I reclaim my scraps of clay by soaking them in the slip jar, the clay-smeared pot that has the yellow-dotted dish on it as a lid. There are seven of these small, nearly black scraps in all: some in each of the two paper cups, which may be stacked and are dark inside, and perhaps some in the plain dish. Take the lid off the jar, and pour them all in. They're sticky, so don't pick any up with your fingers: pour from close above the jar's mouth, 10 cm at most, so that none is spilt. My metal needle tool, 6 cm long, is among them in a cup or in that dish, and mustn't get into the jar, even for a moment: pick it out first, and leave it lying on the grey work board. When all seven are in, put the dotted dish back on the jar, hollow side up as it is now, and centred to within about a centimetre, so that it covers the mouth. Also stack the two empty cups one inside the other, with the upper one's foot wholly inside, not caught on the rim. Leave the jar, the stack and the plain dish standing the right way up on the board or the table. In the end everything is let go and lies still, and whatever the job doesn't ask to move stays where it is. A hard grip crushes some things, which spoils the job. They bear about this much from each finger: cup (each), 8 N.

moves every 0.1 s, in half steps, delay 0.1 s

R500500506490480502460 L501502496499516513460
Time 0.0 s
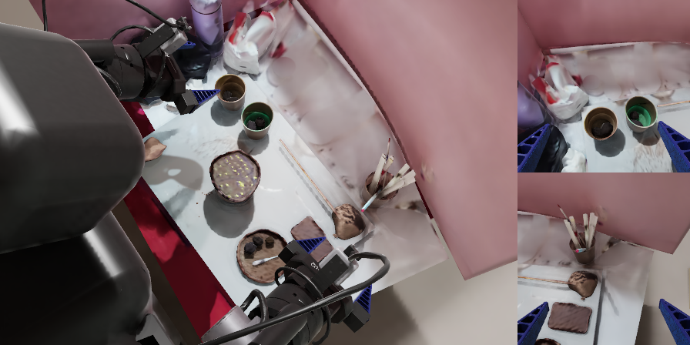C572 R540748290557558558570501429104e453704207 L478746379573556538546500411103e372705319

R502500510482460503460 L502506491502530525460
R511494512475444502460 L505500497505544534460
R511494512469434505460 L507502492504552541460e520484663
R515492513469432502460e687448480 L506502500506554542465e543476664
R516492512470432504470 L507506492505554544481
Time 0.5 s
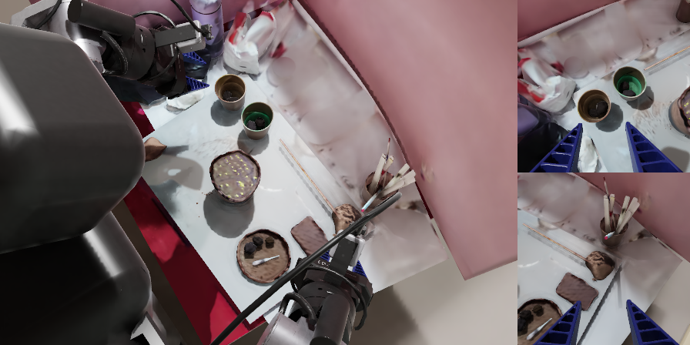C572 R539748293526573564594495467036e483699198 L478748375564576514511509401036e375704345

R502504513468438507486 L506508490505552544495
R502508513466444505500 L510508488505552544500
R471536512472482510500 L518524470502544541500
R451556508478522510500 L524536454500534540500
R424572503485548508500 L530552428495506524500
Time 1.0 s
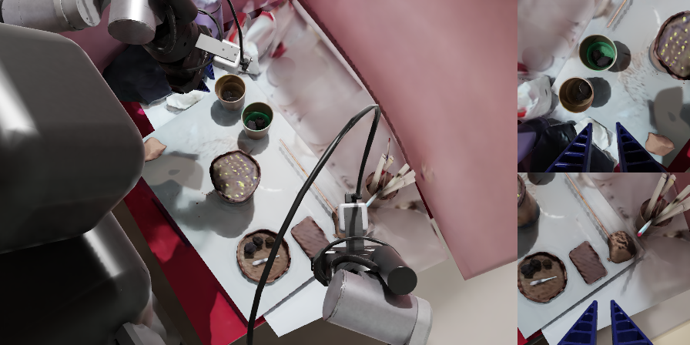C572 R536753295499588547600500502014e509692206 L480753370531595495465506406024e396699369

R423570500490564505500 L539558418495482509500e556522475
R415572498495570506500 L533564413493468499500e525530458
R418572497495572506500 L534558421495462493500
R415574495495572506500 L521546436495470493500
R417574495495572506500 L514534451497480495500
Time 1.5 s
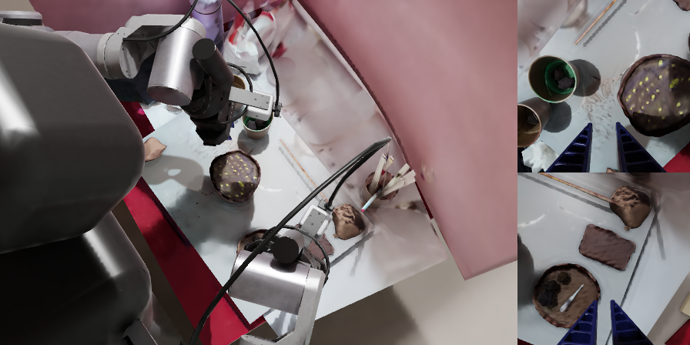C572 R519771295522592534582501443014e487707213 L490766352529596497486501401024e408705361

R417576492493570508500 L504518477498488499500
R420574492493570508500 L498508487
R433560495496556505500
R447546497495540503500e481504525
R474524496496520502500e512502508
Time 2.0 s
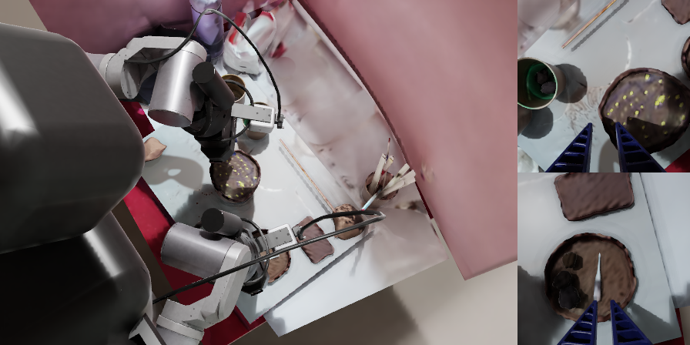C572 R502787294532594513536501407014e462712225 L491769347531595498493500400024e408708356

R497506500
hold
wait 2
R502504507 L502514501
R501510511 L503528503
R504518511e537502503 L502532501
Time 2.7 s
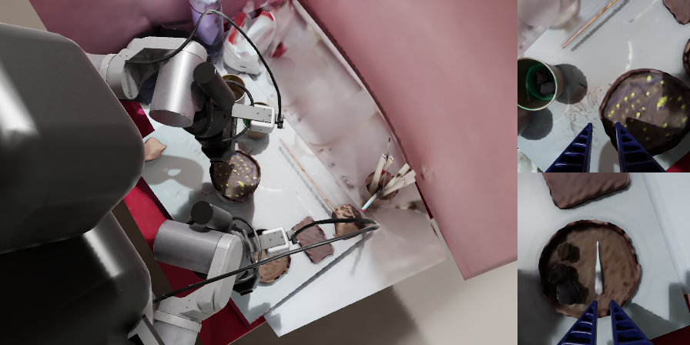C572 R500790294533594510531500405014e464713227 L491771348531595498493500400024e408708356

R508524507e549502498 L501528498
R512522505 L501516498500502500476
R506520505 L501506498500502500476
R503518503e530500499 L500502497500502500488
R504516501e538498499
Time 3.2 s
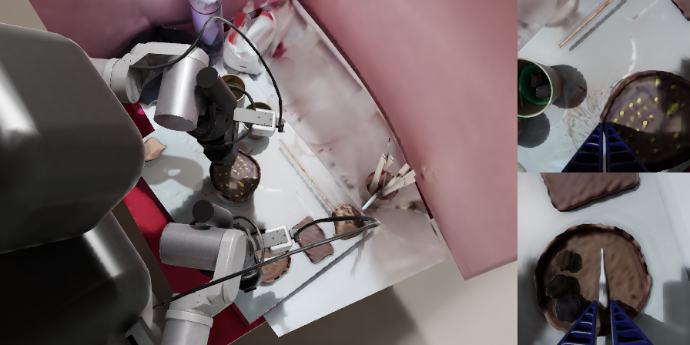C572 R501795295533594510531500405014e470713228 L492775348531595498493500400005e408708355

R506508502500498500486
R503506500500498500486
R501504496499500502494
R501504496499500502494e514498499
R501504496500500500494e513498498
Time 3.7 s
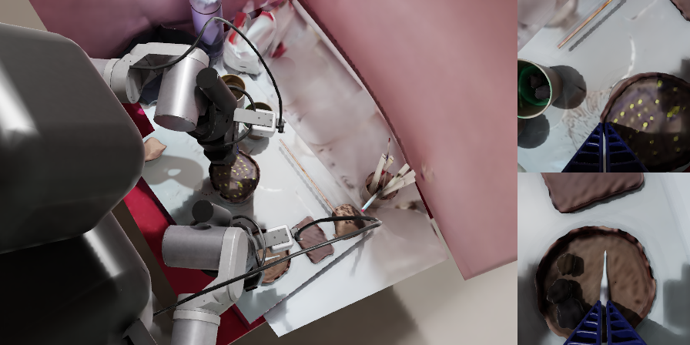C572 R502796296533594511531500405007e475713227 L492775347531595497492500400004e408708355

R501502496
R500502494
R500504494
R500504494
R500504494
R498490496 L496482505
R497474495 L495464509
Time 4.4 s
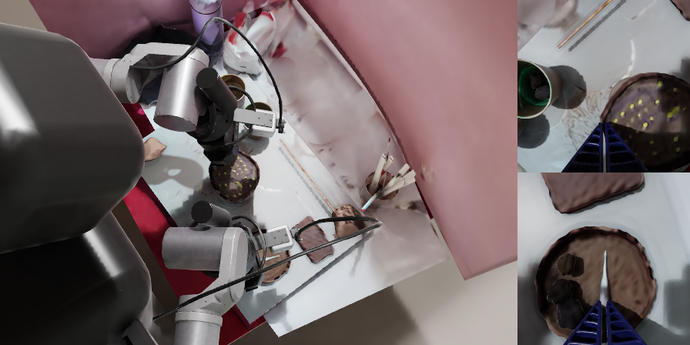C572 R502796296533594511531500405007e477713227 L491775347530595497492500400004e407708356

R496464499 L487454536
R496464499e519496493 L475456560
R504468517500482500494e543494500 L455466585
R516468540501460498494 L450470591
R524474558501444498494 L454506587
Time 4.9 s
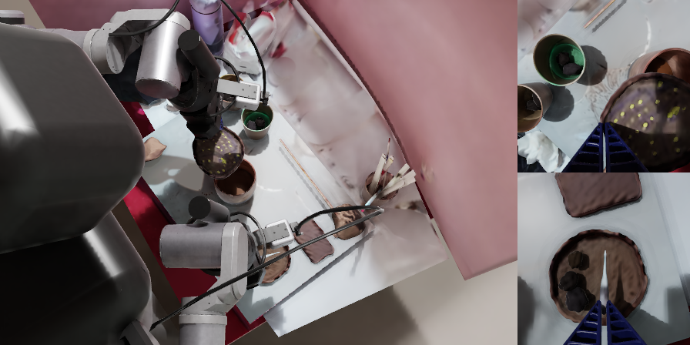C572 R502788298532594514540500408007e482712226 L483767359530595496491499400004e401704362

R529482567504436498494 L464538572
R535496570504434498494 L473576543
R533506566503434497494 L489596525
R535518567501436496494 L495594503
R533530566503436497494 L496580502
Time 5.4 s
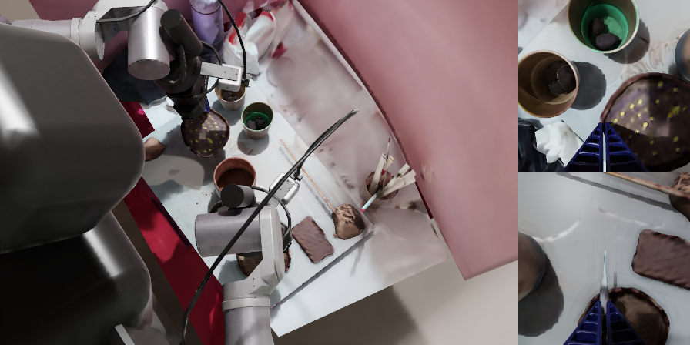C572 R509787315519593531584501446007e498707232 L476782372531595497492500400004e394703363

R529534552501448498494 L500556503
R525534535500464497494 L502538501
R511532520500480497494 L506526502
R505532507500492500494 L504524501
R499520502499498502514 L506512502501498498520
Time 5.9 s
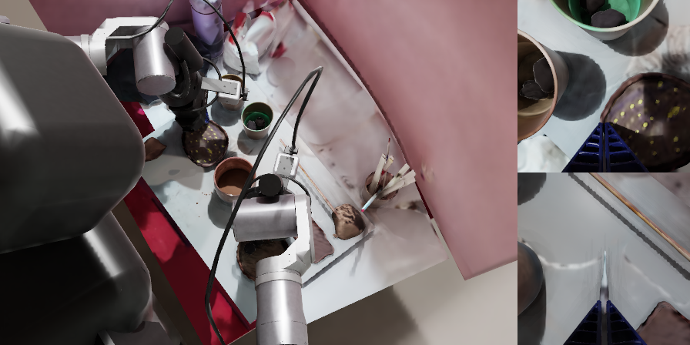C572 R514796325508592537598500479007e506703241 L475796372530595497492499400004e396705360

R500506500500500500513 L506502502501498498520
R497500503500500500510 L507498501501500498515
L506498502
L507498501
L506498500
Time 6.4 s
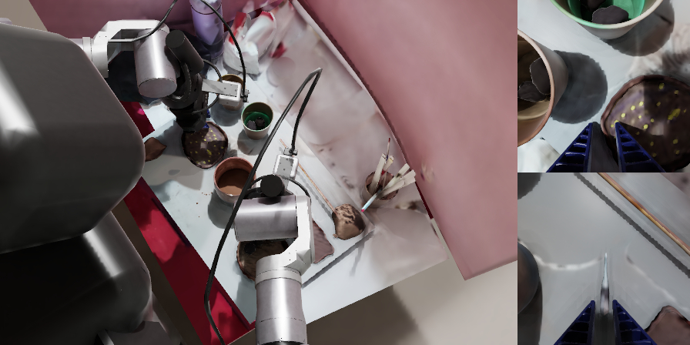C572 R514797325508593537598500479018e506703242 L476797372530595498492500400023e397705359

L504498501
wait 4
R500478497 L502474501500498497500
R500456494 L501448498500496494500
R502446470506510500505 L502426494501490474540
R504446443510518498505 L505414485501482456540
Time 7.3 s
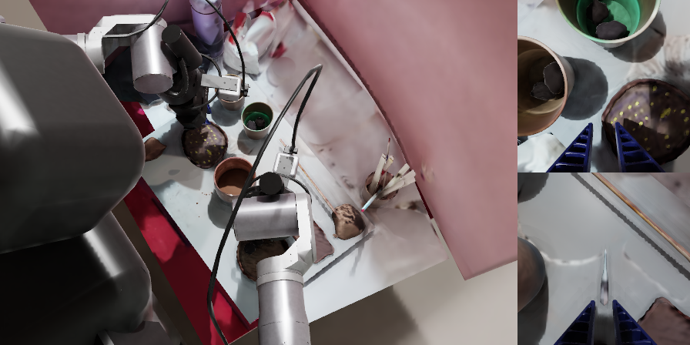C572 R514791323509593537597500478019e507703238 L477789372536593499495501400030e393705358

R502468409511526496500 L501428490503472447540
R501484398512532495500 L505442497506468441523
R497508394510530498500 L502472513509462444511
R497516405510528498500 L499494531512454450500
R499518428508522497500e444496430 L497510537514452454500
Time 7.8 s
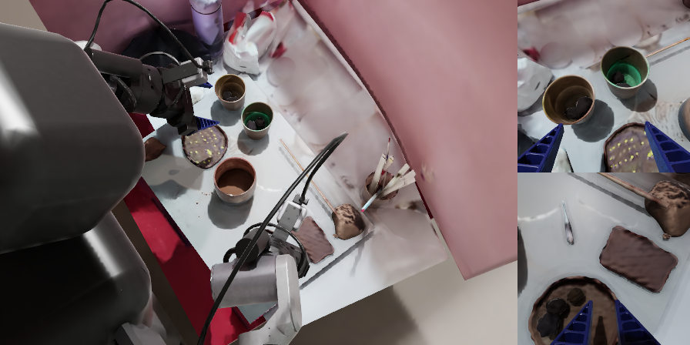C572 R515786301522588541589499454023e501702214 L481774373574564521524504403079e373705338

R498514448506514500500e454496452 L497514540514452456500
R500506476503508500500 L495516533510462467500
R504500493 L495516524508472475500
R502498501 L495512515505486488500
L497508503
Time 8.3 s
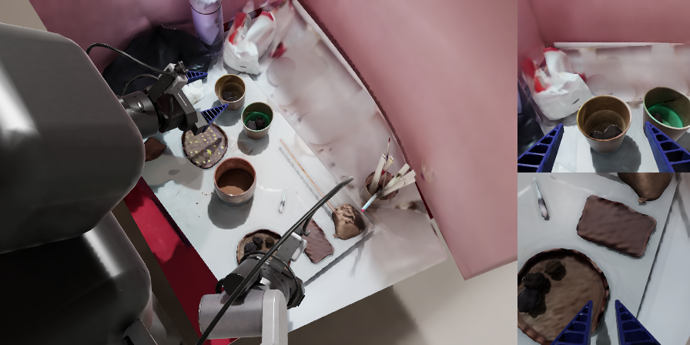C572 R515789292527587542585500447023e493701205 L482775382578534552555500416079e381709315

hold
hold
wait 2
L509512505
L519526511
L522532511500500500495
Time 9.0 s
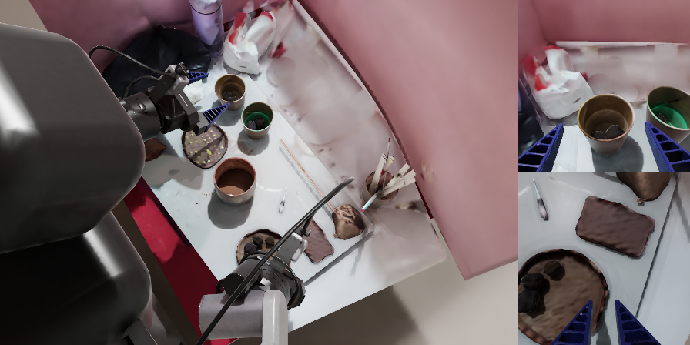C572 R515789292527587542584500446023e493701204 L483777383578534552556501417079e384710316

L521532513500500500495
L519530511499500502495
L518528510497500500495
L516526509498500499495
L513526509500500500495
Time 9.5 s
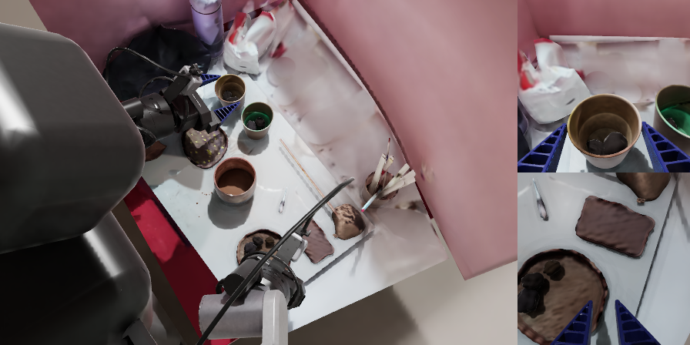C572 R515789292527587542584500446023e493701204 L488783386578534552555500417071e391713321

L506516505499500502495
L502508501499500502495
L500502500500500500495
L500500500500500500495
hold
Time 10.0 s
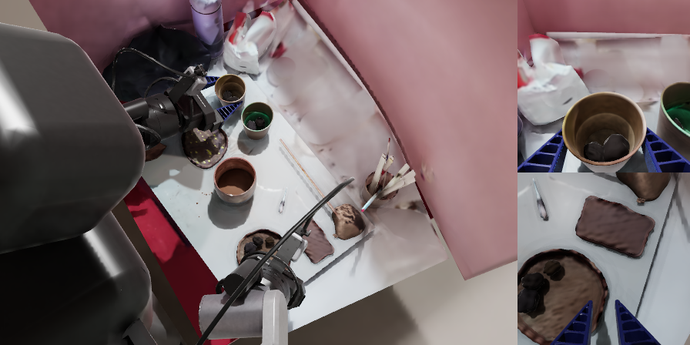C572 R515789292527587542584500446023e493701205 L489786387578534552555500417063e394714324

hold
hold
hold
R502516504 L498476499
R503530505 L498452499
R503532505 L501422498497500497500
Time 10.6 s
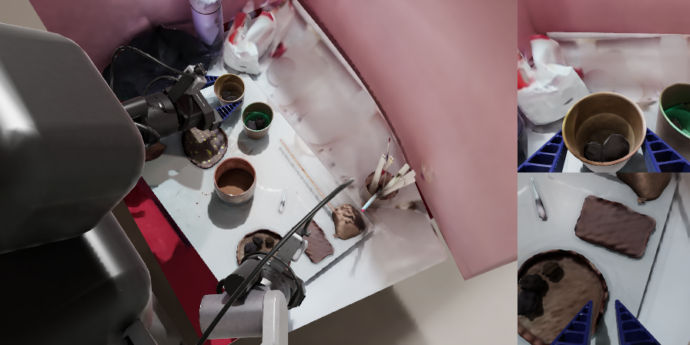C572 R516790292527587542584500446023e493702205 L489783387578535552555500417063e392713322

R502526504 L503406497493502496500
R500522506 L504392483487506494500
R500520506 L508390467482510493500
R500512506500498500477 L509422428478512492500
R500504503500498500477 L511456399475514489500
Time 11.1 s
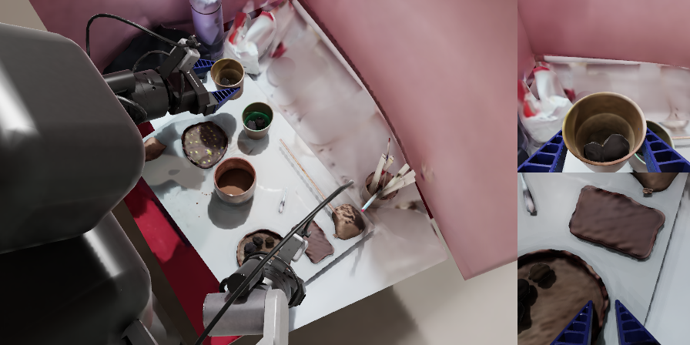C572 R516796294527586542584500446017e492703208 L489761382581538544551489415063e380709318

R500504497499500502489 L510486382471514491500
R500504497 L510494382471514494500
R500504497 L510500379471514494500
R500504497 L508500380472514492500
R500504497 L508500380472514492500
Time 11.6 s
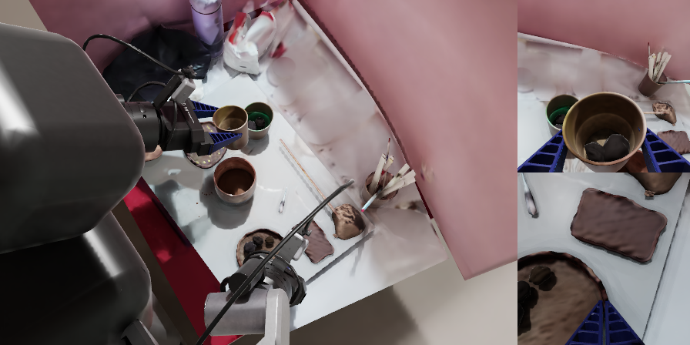C572 R516796294527586543585500447004e493703208 L492758353588540524540464416063e372705314

R500504497 L508498380472514492500
R500504497 L508502380470514492500
R500504497 L508508380470514492500
R500504497 L507536403471514494500
R500504497 L506556426474512493500
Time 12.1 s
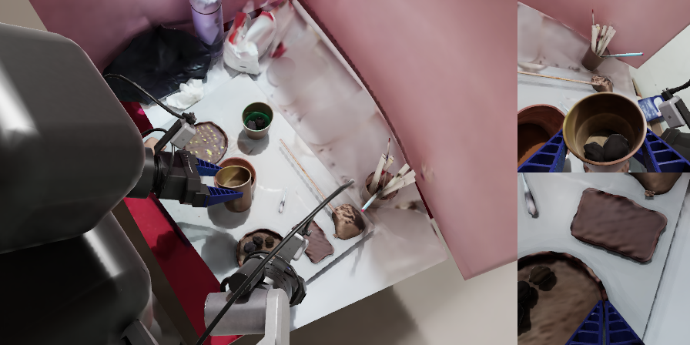C572 R516796294527586543585500447004e493703208 L494759324593537504527440425063e369703317

R500504497 L500562460484510497500
R500504497 L500554476489510498500
R500504497 L501530490496506499500
R500504497 L500512494
R500504497 L501500496
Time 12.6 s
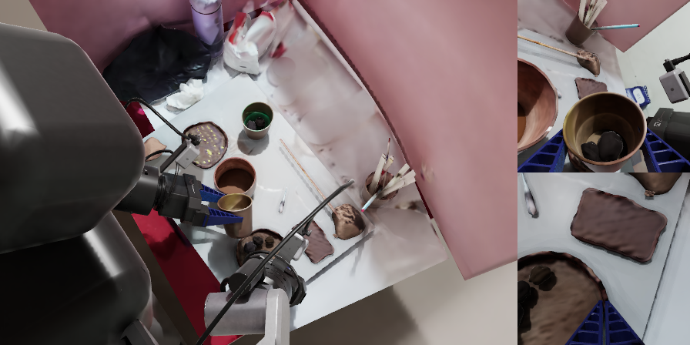C572 R516796294527586543585500447004e493703208 L494770317594534494520431431063e374707333

R500504497
R500504497
R500504497
R500504497
R500504497
R500504497
R500504497 L503496508479492500500
R500504497 L507490517458484503500
R500504497 L505488525451482505500
R500504497 L506482529446480504500
R500504497 L506486529445480503500
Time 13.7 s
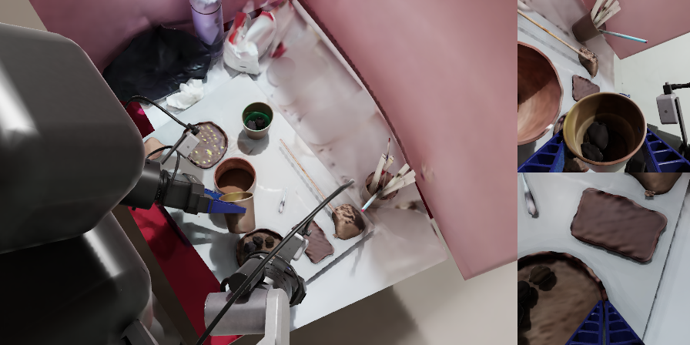C572 R516796294527586543585500447004e493703208 L495768320594535494529414458063e375706337

R500504497 L506488524443480501500
R500504497 L503494521445480503500
R500504497 L501498517445480505500
R500504497 L503500515443482501500
R500504497 L501498517443482498500
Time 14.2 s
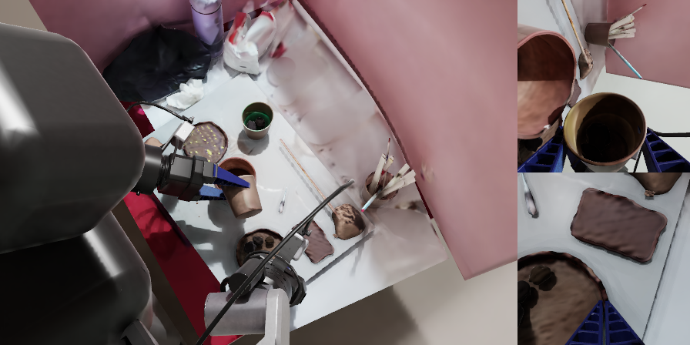C572 R516796294527586543585500447004e493703208 L496766326594533494534407515063e378704348

R500504497 L497502519446484495500
R500504497 L497502516444484494500
R500504497 L496504517446486493500
R500504497 L496504517444486491500
R500504497 L493506518443488493500
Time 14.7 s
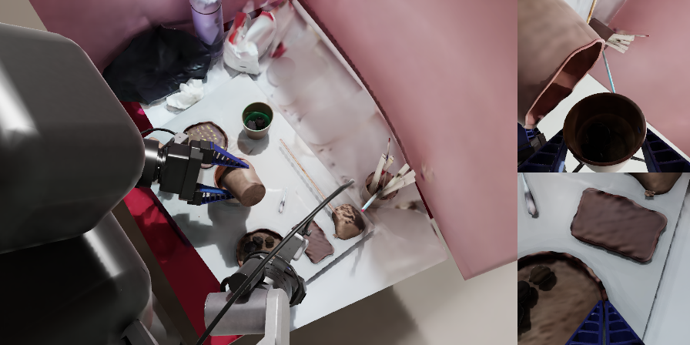C572 R516796294527586543585500447004e493703208 L496765331597524494522428566063e386703359

R500504497 L494508516443488493500
R500504497 L495506512453490493500
R500504497 L496508507461494496500
R500504497 L498504506480498499500
R500504497
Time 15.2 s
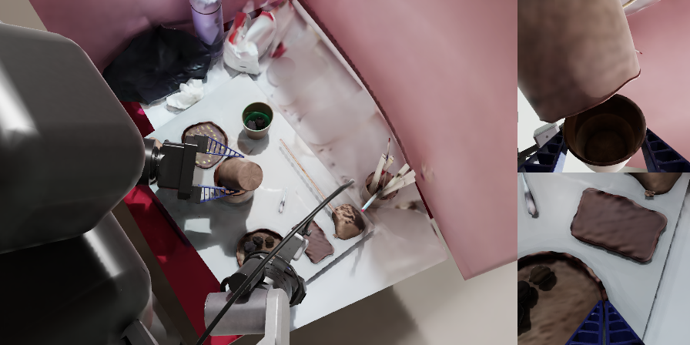C572 R516796294527586543585500447004e493703208 L495766334599516493512462592063e392704360

R500504497
R500504497
R500504497
R500504497
R500504497
R500504497
R500504497 L497492495520506501500
R500504497 L496486489541512504500
R498482499 L489476485560522504500
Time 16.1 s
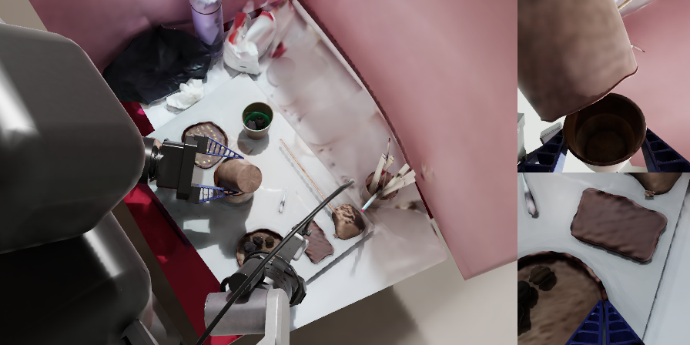C572 R516796294527586543585500447004e493703208 L494766333598518491516453587063e391703362

R499462502498498499496 L481470479574532506500
R500442521500490497496 L475472481580540503500
R502434534500484497496 L473474479578544499500
R507420556500476494496 L468484485579544492500
R505412565498472493496 L466488487577546485500
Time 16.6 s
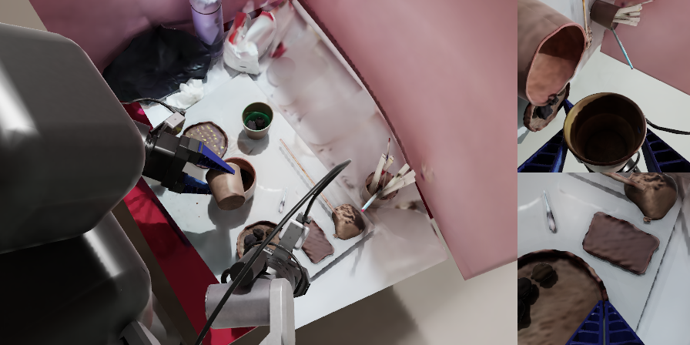C572 R517785297525587543589498454004e498701209 L488761327592531476537411525063e382694370

R507412577498466493496 L465502491576548479500
R509420582498462493496 L467506495575548472500
R514440594498458490496e554488578 L463522494573550471500
R514460602496454489496e548488592 L461536496573550468500
R513488601495454490496 L465542504574544466500
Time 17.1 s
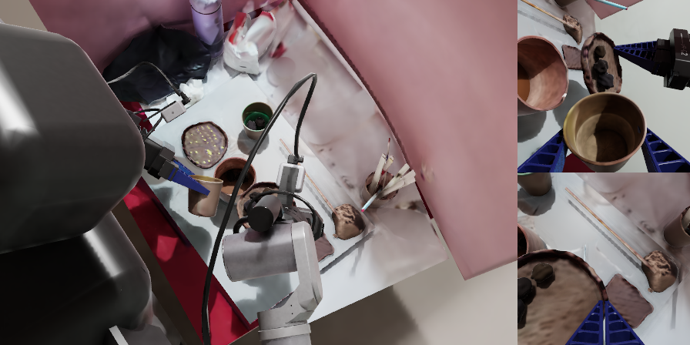C572 R519767318515587547599490486004e512697223 L479763324585533459508415448063e381688375

R515506595494456489496 L465546510577538466500
R511516570495468490496 L466546515580528463500
R509514553498478493496 L466546521581522462500
R502512525498488499496 L466548518569516467500
R501502508 L473546519556512469500
